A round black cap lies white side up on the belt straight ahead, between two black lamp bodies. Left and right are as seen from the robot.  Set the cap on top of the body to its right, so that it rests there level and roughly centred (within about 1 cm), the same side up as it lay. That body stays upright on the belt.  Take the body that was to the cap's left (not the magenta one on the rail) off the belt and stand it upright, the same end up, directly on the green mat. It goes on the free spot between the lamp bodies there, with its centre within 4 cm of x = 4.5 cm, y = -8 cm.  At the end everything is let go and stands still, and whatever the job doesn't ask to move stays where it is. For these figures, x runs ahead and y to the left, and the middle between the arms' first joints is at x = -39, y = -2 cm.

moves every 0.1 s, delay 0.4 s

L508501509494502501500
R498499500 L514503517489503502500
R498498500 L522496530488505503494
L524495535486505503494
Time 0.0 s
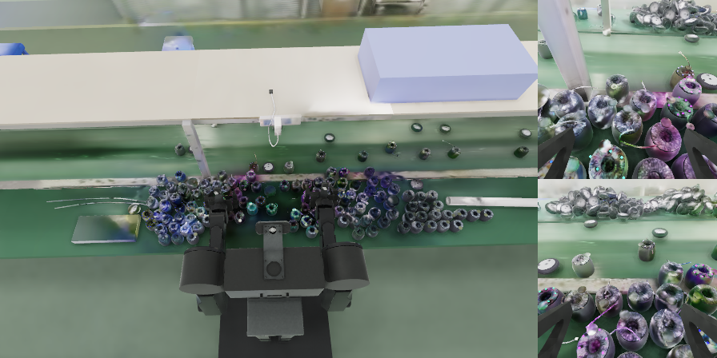C560 R553803416497532595600503502099e567805296 L442808413499537593600497503099e434805292

L528498534485506502493
L529502532485506502500
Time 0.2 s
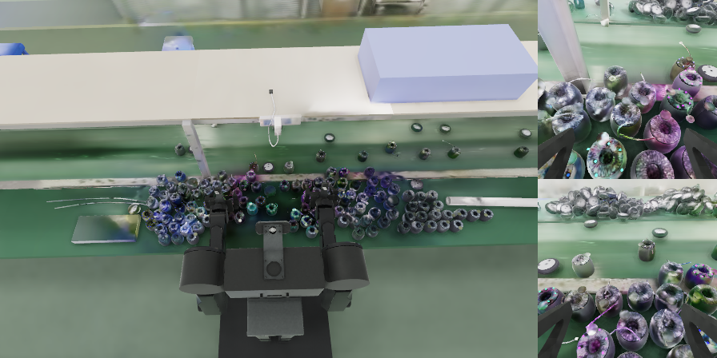C560 R553803416497532595600503502099e567805296 L445811413500546589600498501099e434805296

L528504532484506503494
L527504532483505502500
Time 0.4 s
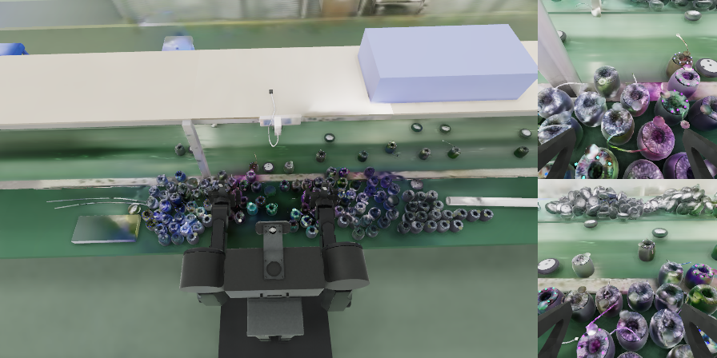C560 R553803416497532595600503502099e567805296 L448810420502556583600500498094e435805306

L527503533484505502494
L528504532484506503500
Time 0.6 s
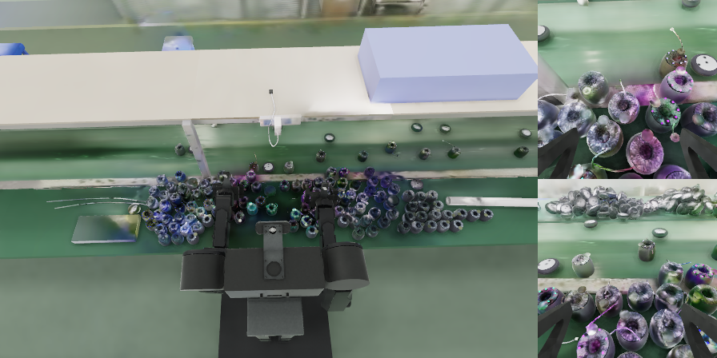C560 R553803416497532595600503502099e567805296 L453810426504564576600501494090e436803316

L527508530482506503495e508474555
L526509529483505503500e507471553
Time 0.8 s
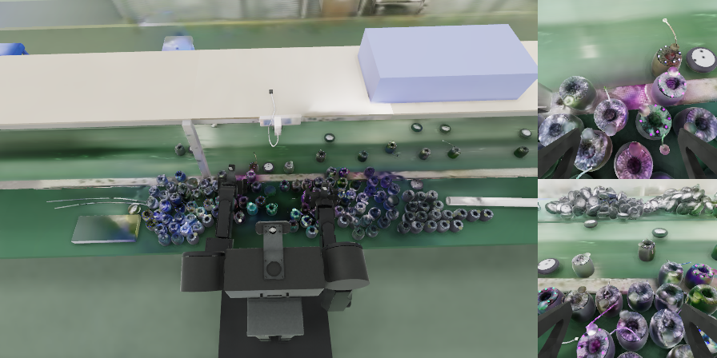C560 R553803416497532595600503502099e567805296 L457811430505571570600501491087e437802323

L516506520489504502500
L514508515490503501500
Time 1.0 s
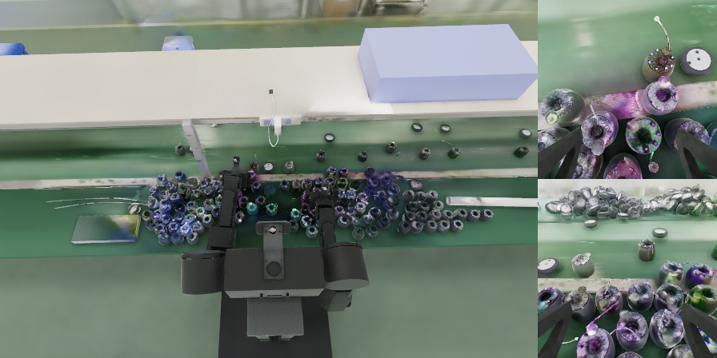C560 R553803416497532595600503502099e567805296 L462811437507580559599501486083e439797336

L514511512489503501500
L517511514489504501500
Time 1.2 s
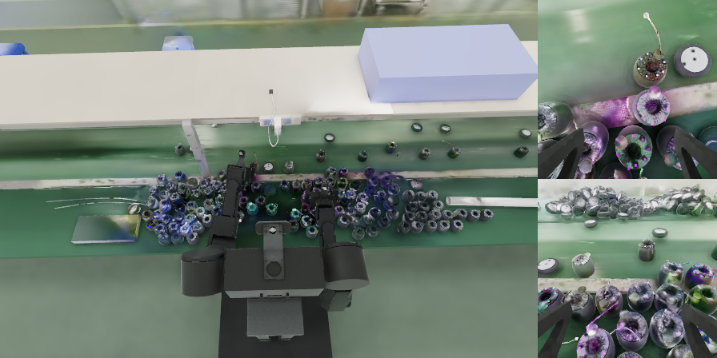C560 R553803416497532595600503502099e567805296 L467812443507587549598502483080e440792346

L515501515492503501500
L510502511493502501492
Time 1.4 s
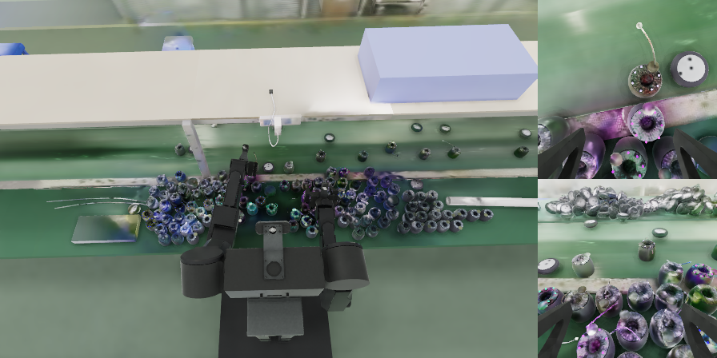C560 R553803416497532595600503502099e567805296 L468812446507588546598502482080e441789351

L509507507494502501492e499483518
L508508505494502501500e498484515
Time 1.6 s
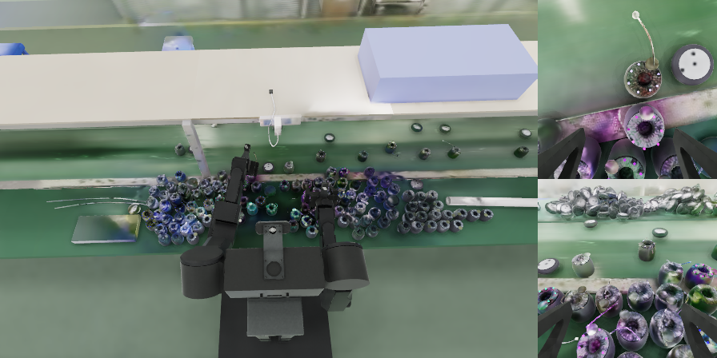C560 R553803416497532595600503502099e567805296 L470816448507592539598501480080e442786355

L501505506496503504500
L498502508496501501500
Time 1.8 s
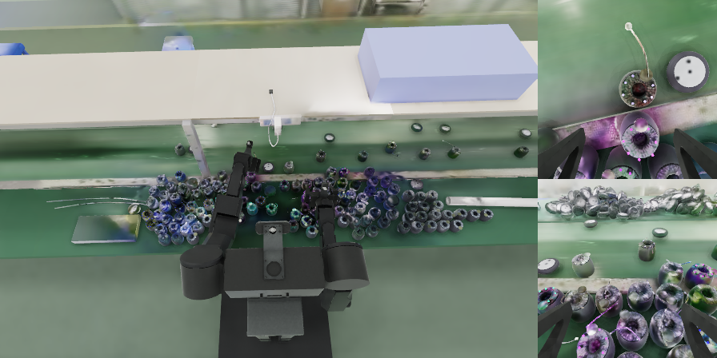C560 R553803416497532595600503502099e567805296 L471815451507593535598501479078e443783360

L500502507496501501500
L500503506496500501500
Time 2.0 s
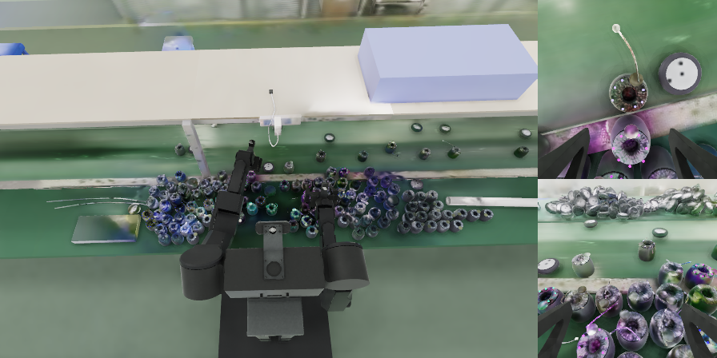C560 R553803416497532595600503502099e567805296 L476818452508595530597500475072e443779363

L501501503
L504499501
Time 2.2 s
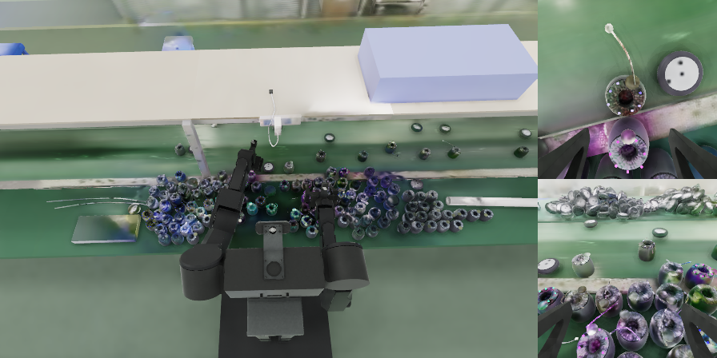C560 R553803416497532595600503502099e567805296 L475818453507596528597500475072e443777365

L505498501
L505498501
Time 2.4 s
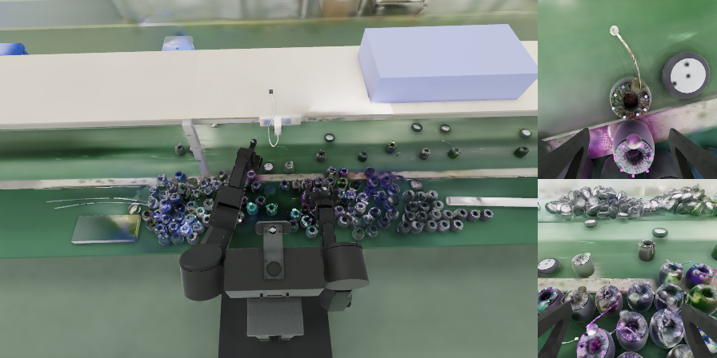C560 R553803416497532595600503502099e567805296 L473819454506596526597501475072e443775367

L506497501
L506496501
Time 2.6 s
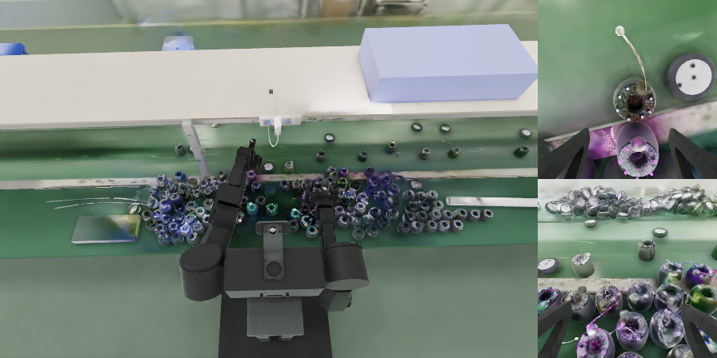C560 R553803416497532595600503502099e567805296 L473819454505597525597501476072e443775368

L505497501
L502498501
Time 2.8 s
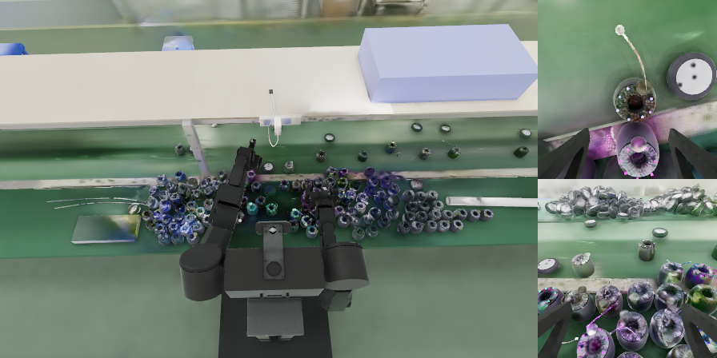C560 R553803416497532595600503502099e567805296 L473820454505597525597501476072e443775368

hold
hold
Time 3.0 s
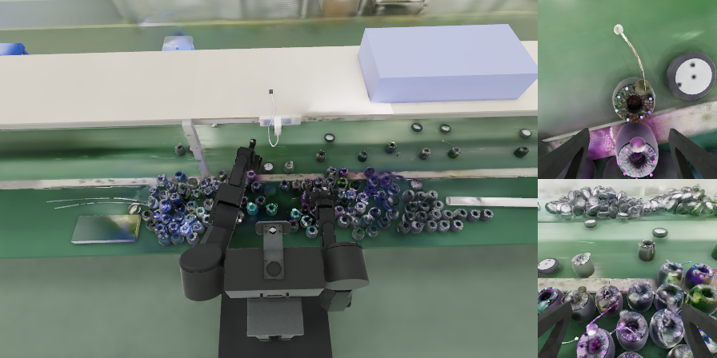C560 R553803416497532595600503502099e567805296 L474819454506597525597501475072e444774368

hold
L501510503
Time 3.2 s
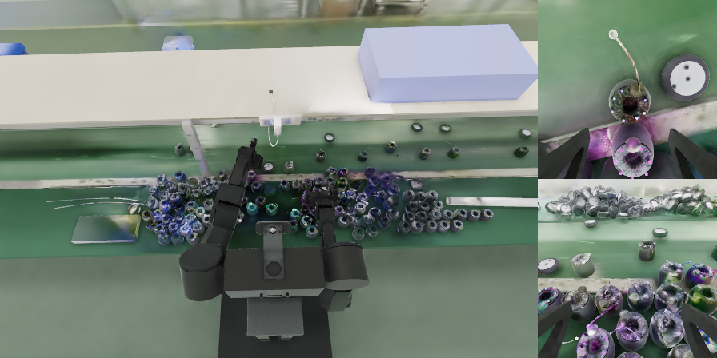C560 R553803416497532595600503502099e567805296 L474819455506597525597501475072e444774368

L502520506
L501517502
L501517500
L501516503
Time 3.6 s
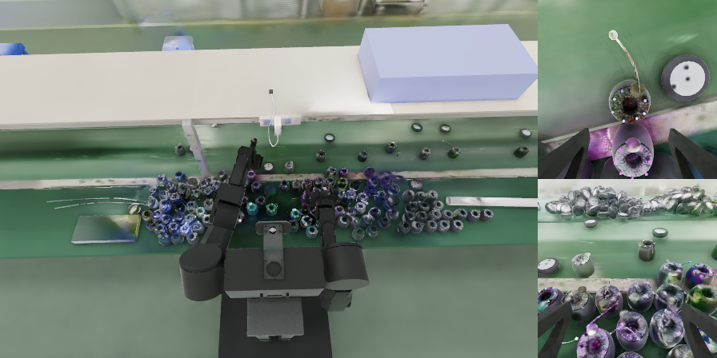C560 R553803416497532595600503502099e567805296 L475820456506596526597500475072e444773369

L501516502
L501514501
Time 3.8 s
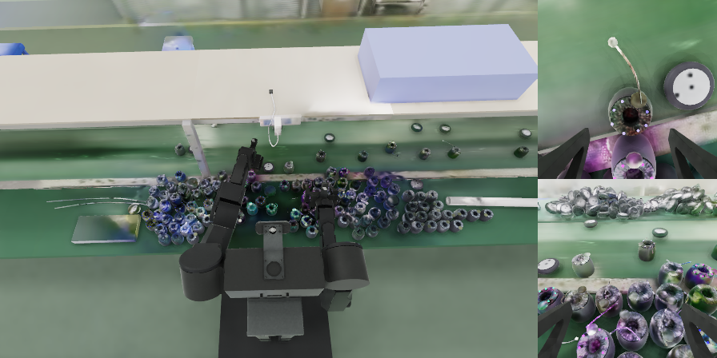C560 R553803416497532595600503502099e567805296 L475823456506596525597500475072e445772370

L500511500
L500510500
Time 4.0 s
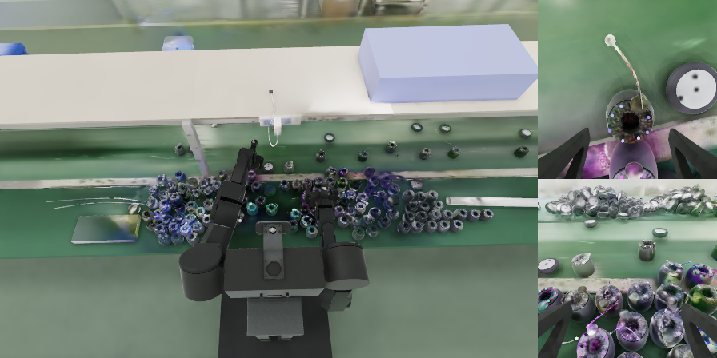C560 R553803416497532595600503502099e567805296 L475826458507596526597500475072e446771371

L500509501
L500508501
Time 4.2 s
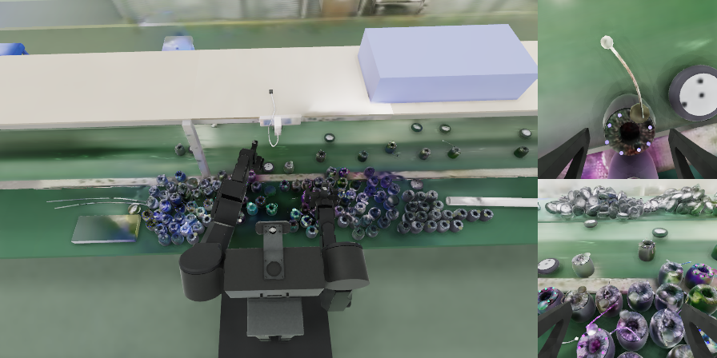C560 R553803416497532595600503502099e567805296 L476828458507596526597500475072e447769372

L500508501
L500507500
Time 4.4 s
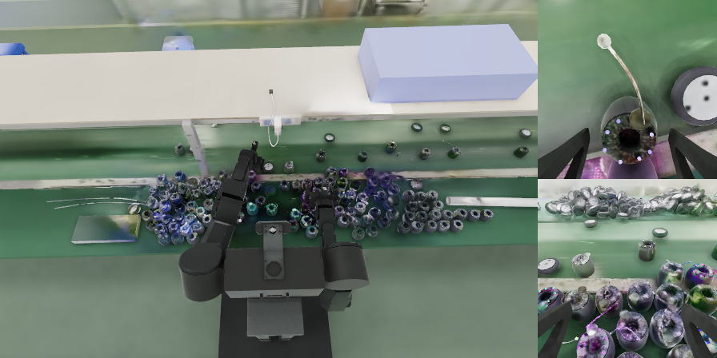C560 R553803416497532595600503502099e567805296 L476830458507596526597500476072e447768373

L500506499
L500504499500501500462
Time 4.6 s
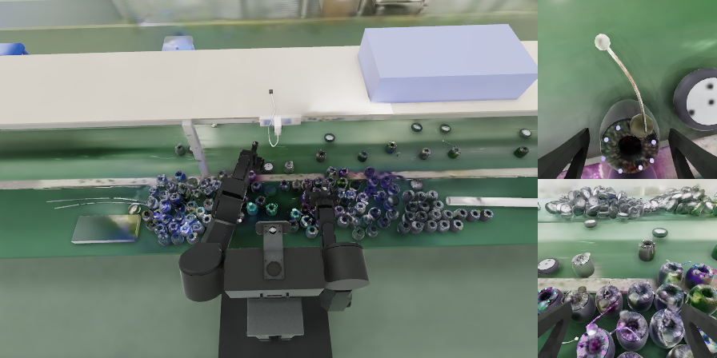C560 R553803416497532595600503502099e567805296 L476831459507596526597499475072e448766374

L499502499500501500462
L498501499500500501476
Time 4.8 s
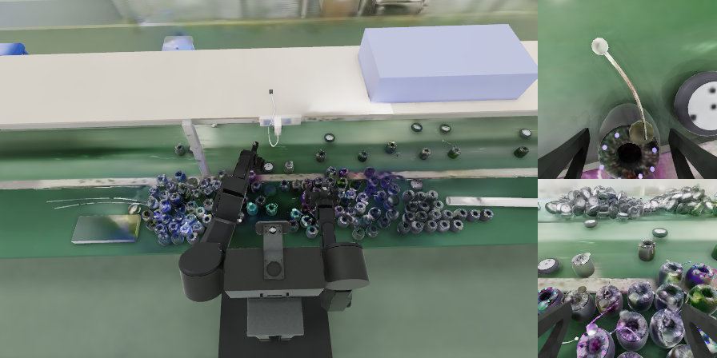C560 R553803416497532595600503502099e567805296 L476832459507596525597500476072e448765375

L498501499500500501483
L498502499500500501484
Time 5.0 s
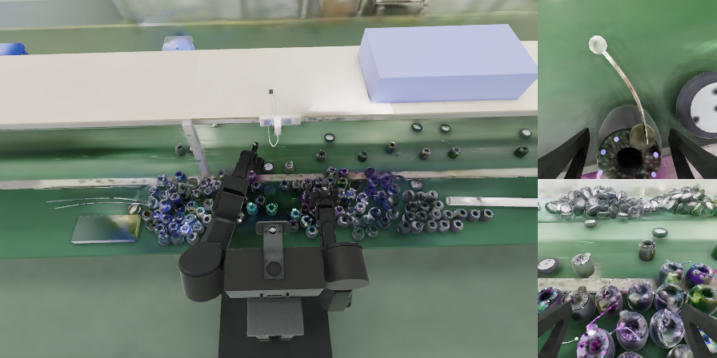C560 R553803416497532595600503502099e567805296 L476833459507597525597499475059e449764376

L498501500500500501484
hold
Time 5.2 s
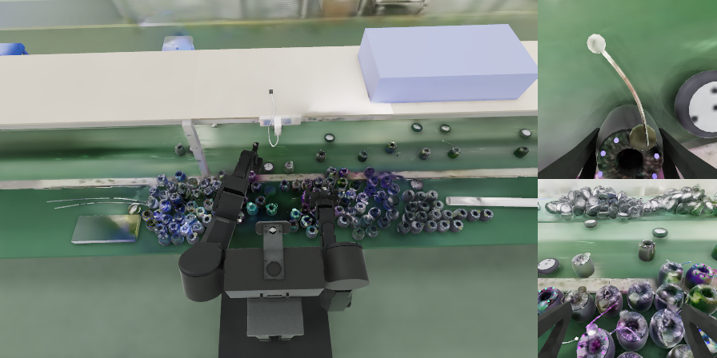C560 R553803416497532595600503502099e567805296 L476833459507597525597499475052e449764376

L499501499
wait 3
L500490500
L500478500
L501459505503504499490
L499450505503507499490
L502451493504510499490
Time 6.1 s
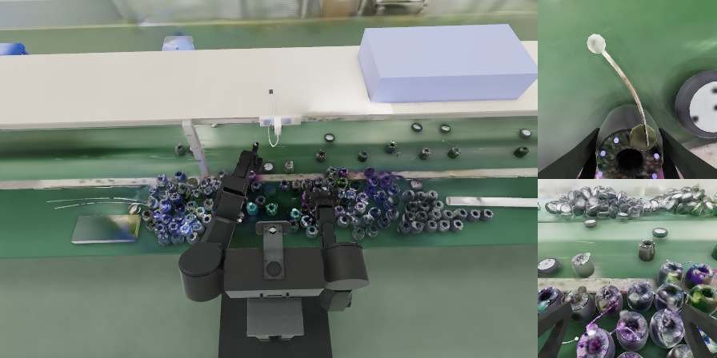C560 R553803416497532595600503502099e567805296 L476832458506597523597500475051e449764375

L510457478504513499490
L519480468504513499490
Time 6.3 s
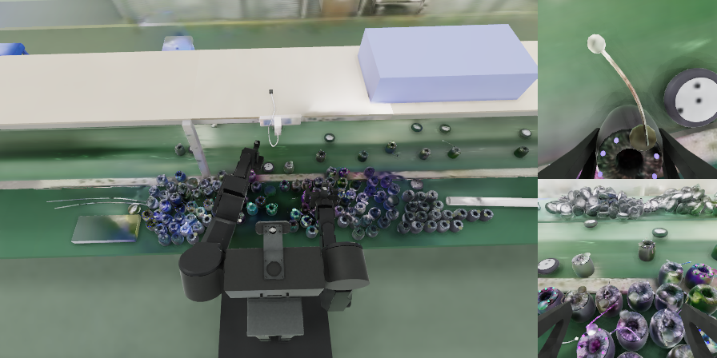C560 R553803416497532595600503502099e567805296 L479825458507597522596499471051e448766374

L520496467503511499490e490523480
L518498469501510499490e488516485
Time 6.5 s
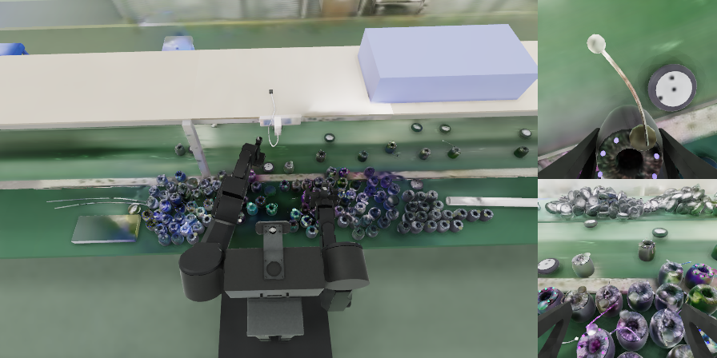C560 R553803416497532595600503502099e567805296 L479815457509597522594500465051e447769372

L505496482503507502490
L505496482502506501490
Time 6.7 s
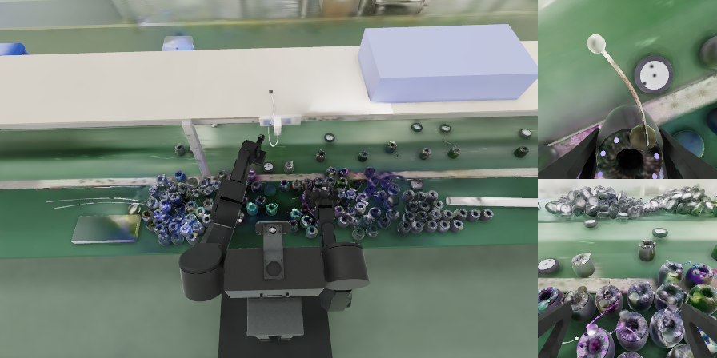C560 R553803416497532595600503502099e567805296 L483810453511597522591500458051e446772370

L509499475501509501490
L516502468501511500490e488510488
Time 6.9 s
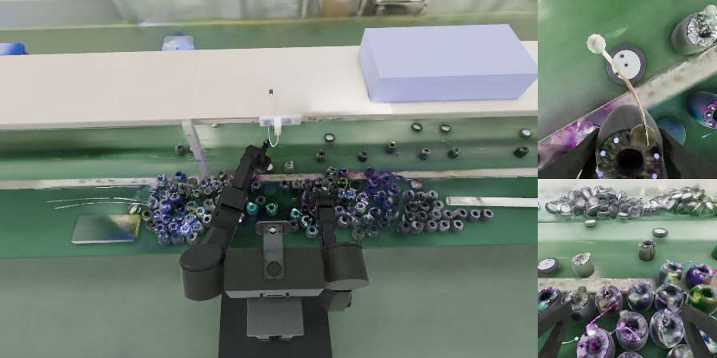C560 R553803416497532595600503502099e567805296 L490810444514597521586498449051e445777365

L510503477500506500490e485504494
L504501480502505502490
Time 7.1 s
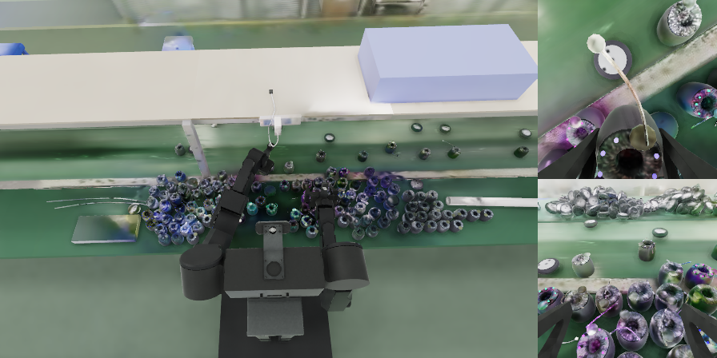C560 R553803416497532595600503502099e567805296 L491809441515597522584499446051e444779363

L507499476501505501490
L515502467500507501490e479495501
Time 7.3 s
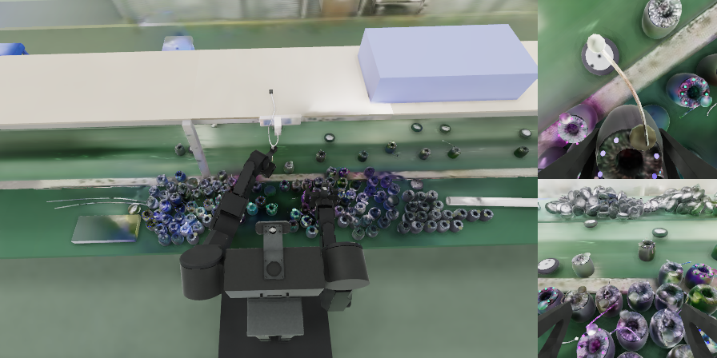C560 R553803416497532595600503502099e567805296 L497809434519596520579497439051e443781362

L507504477501506503490
L507502480502502501490
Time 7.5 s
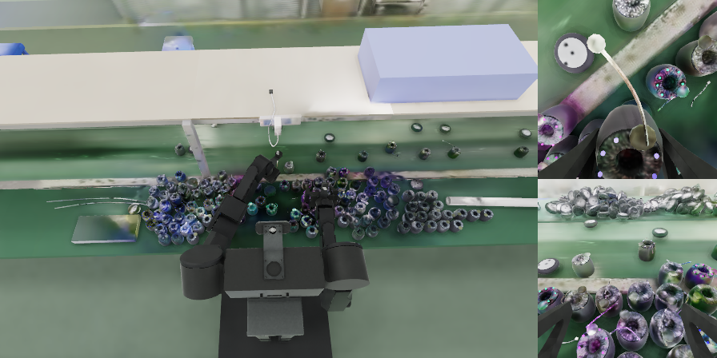C560 R553803416497532595600503502099e567805296 L498809431518596520577499437051e441781361

L511503475
L517508466e494502497
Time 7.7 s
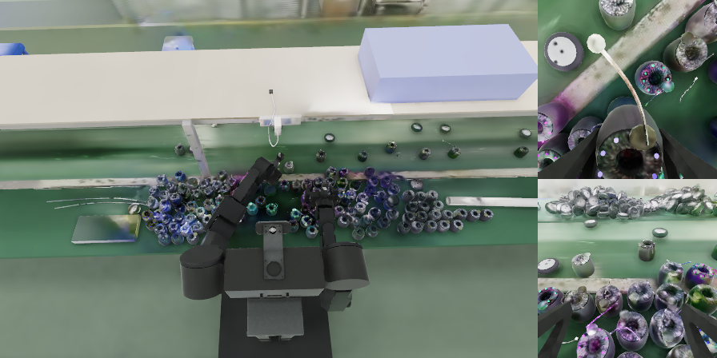C560 R553803416497532595600503502099e567805296 L503809425519596518575498433051e438780361

L510507475e492497502
L504513483
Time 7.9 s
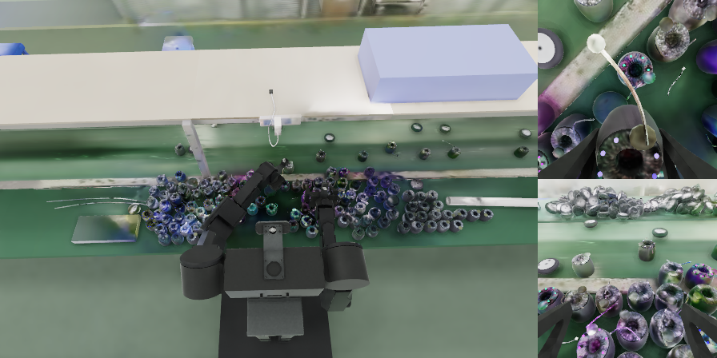C560 R553803416497532595600503502099e567805296 L505809422519596519574499432051e437781361

L504522484
L507529478
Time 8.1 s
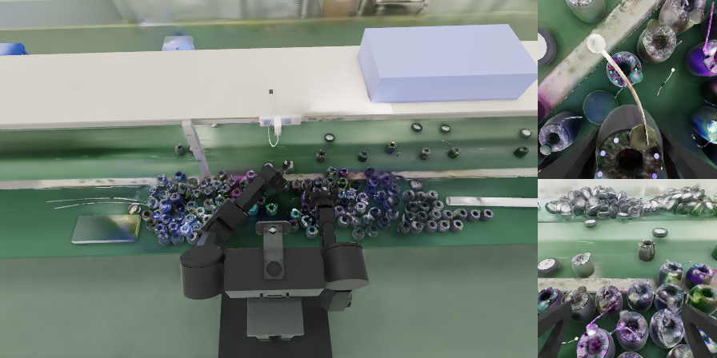C560 R553803416497532595600503502099e567805296 L508810417519596519574498433051e437781360

L506524479497501501490e497501498
L503519491e495494505
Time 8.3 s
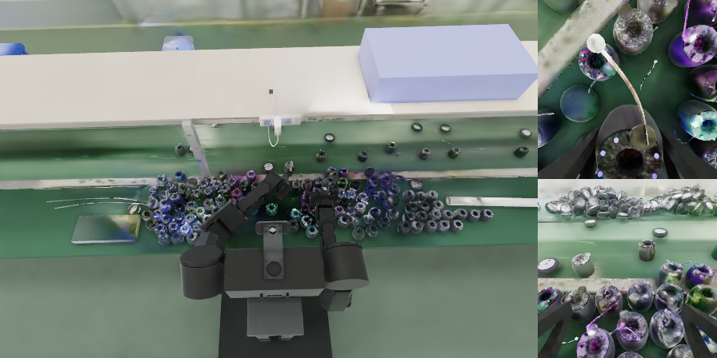C560 R553803416497532595600503502099e567805296 L512812412519596519573499432051e437781360

L497515504
L489516510502498502490
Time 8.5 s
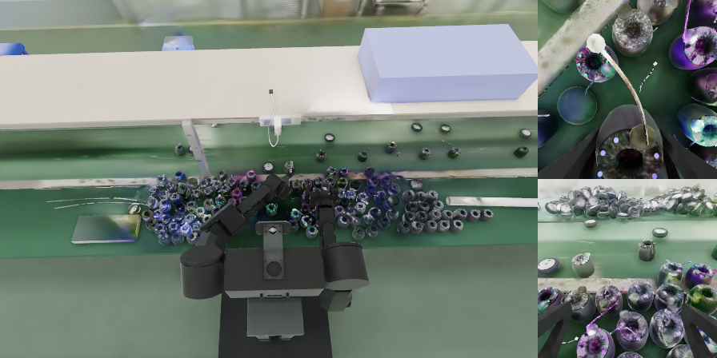C560 R553803416497532595600503502099e567805296 L512817409519596520574500432051e437783358

L488518506
L490516503e493494505
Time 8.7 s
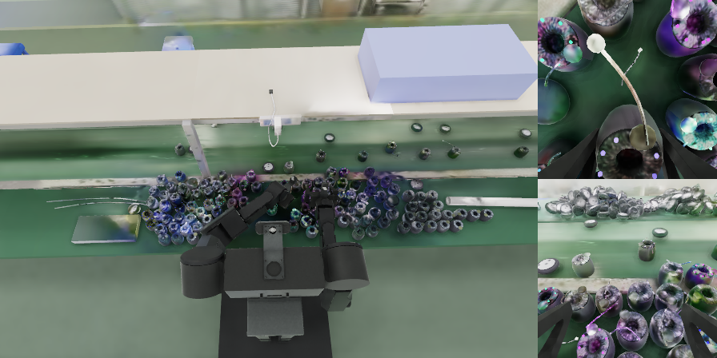C560 R553803416497532595600503502099e567805296 L517821403521597516571496430051e438784358

L491515502e493493506
L489513503500500503490
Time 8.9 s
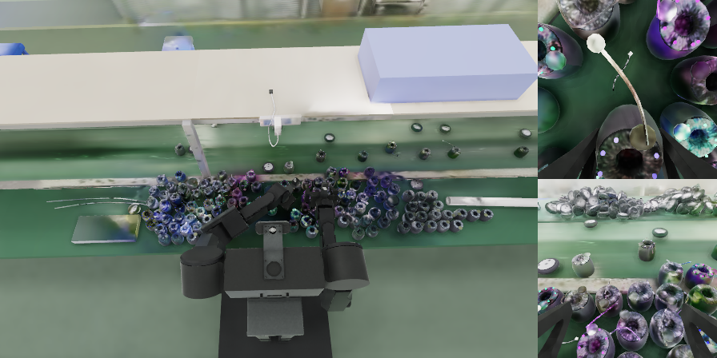C560 R553803416497532595600503502099e567805296 L516823405521596518573497431051e438783358

L491506508
L491506508
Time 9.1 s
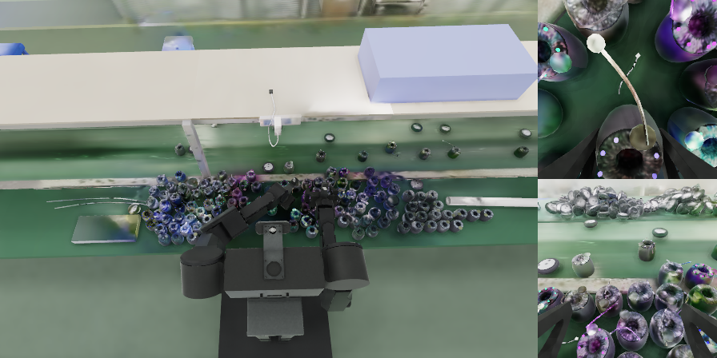C560 R553803416497532595600503502099e567805296 L517826405521596519573497432051e437783358

L491505507
L491505506e495492507
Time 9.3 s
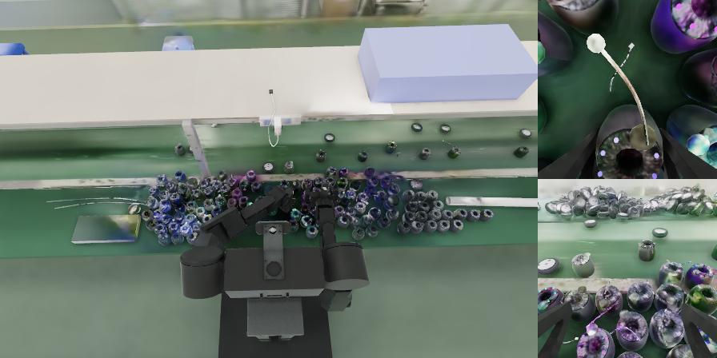C560 R553803416497532595600503502099e567805296 L516829403520596517572497431051e437782359

L493505505e495491508
L490503506501500503490
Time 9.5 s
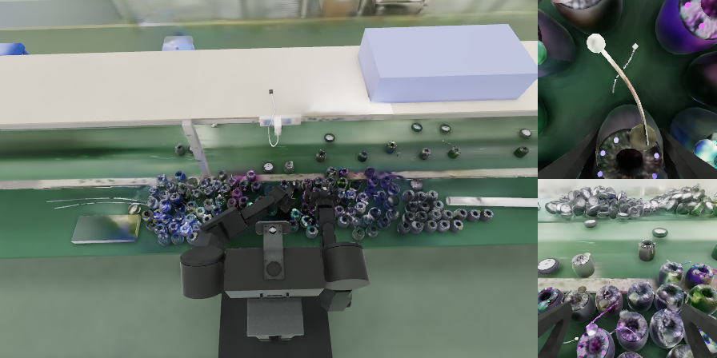C560 R553803416497532595600503502099e567805296 L516830404520596518572498431051e437782359

L490501507
L491501506
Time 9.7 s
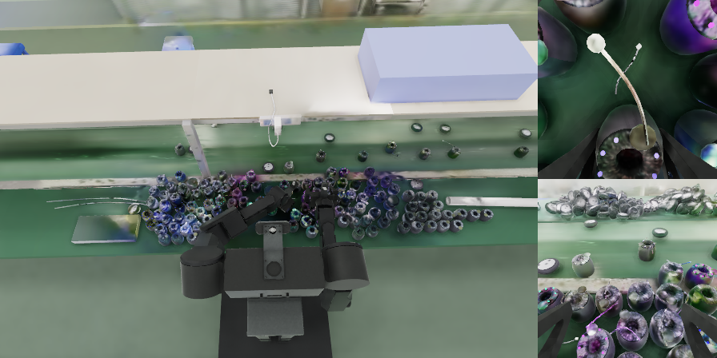C560 R553803416497532595600503502099e567805296 L516831404520596518573497431051e437782359

L491501506
L491500506
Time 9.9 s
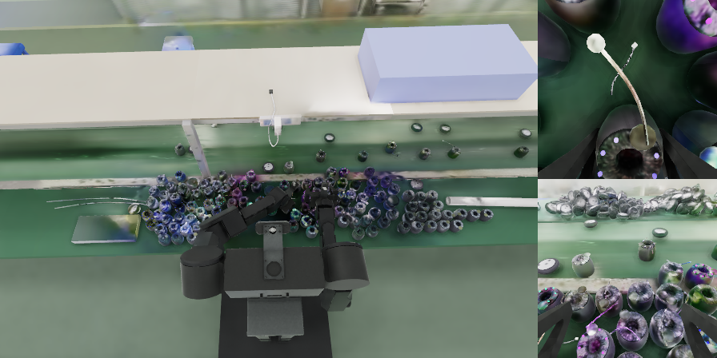C560 R553803416497532595600503502099e567805296 L516831404520596518572498431051e437781360

L493501505
L496500503
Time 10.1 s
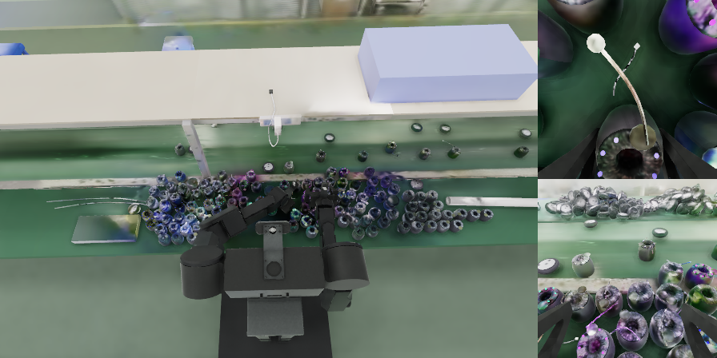C560 R553803416497532595600503502099e567805296 L516831404520596518572498431051e437781360

hold
hold
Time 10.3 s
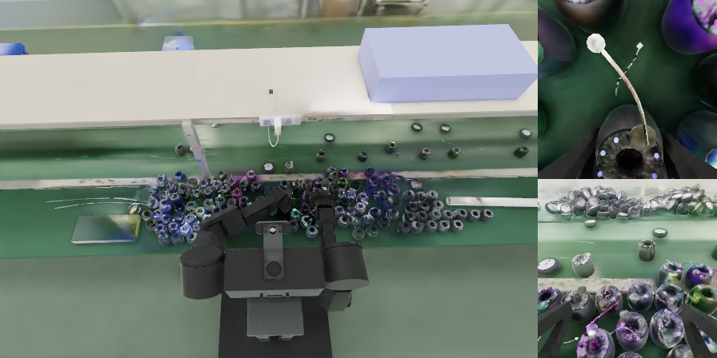C560 R553803416497532595600503502099e567805296 L515831405519596518572499431051e436781361

hold
L499500500500499500518
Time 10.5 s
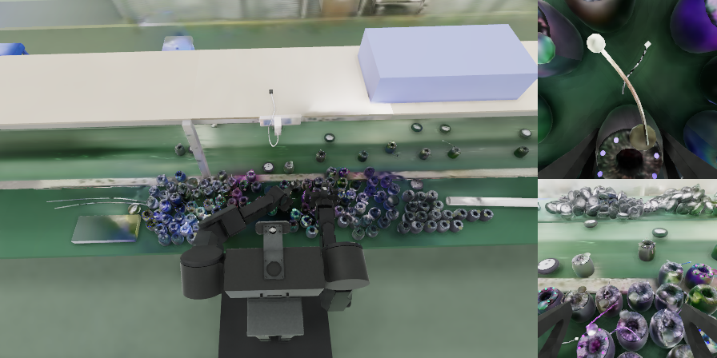C560 R553803416497532595600503502099e567805296 L514832406519596519573499431051e436780361

L500500500500499500518
L500500500500500500515
hold
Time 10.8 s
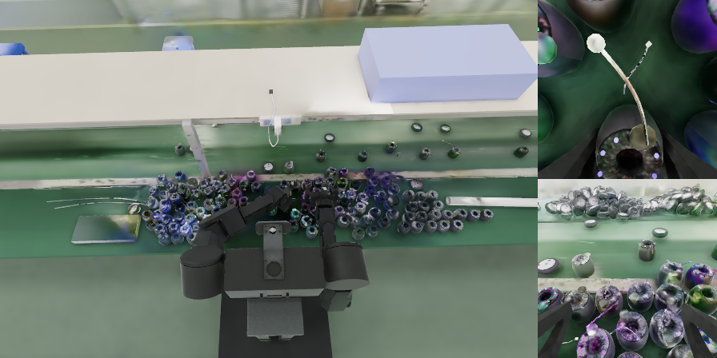C560 R553803416497532595600503502099e567805296 L514832406519596519573499431051e436780361

hold
hold
